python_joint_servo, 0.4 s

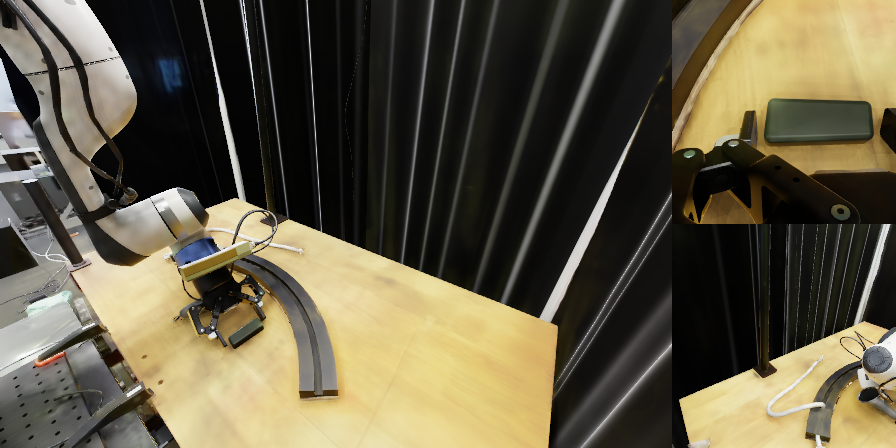R joints 5 32 1 -136 -72 127 -15, 409 -104 10, -4 -76 -64, -100 4 1, 88. Camera 243 -503 480, 67 57 -49, 64 -77 -3
arm.servo_j([0.090, 0.566, 0.022, -2.377, -1.256, 2.223, -0.270])
arm.gripper.move(0.088)

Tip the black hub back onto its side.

arm.servo_j([0.092, 0.554, 0.024, -2.385, -1.255, 2.214, -0.271])
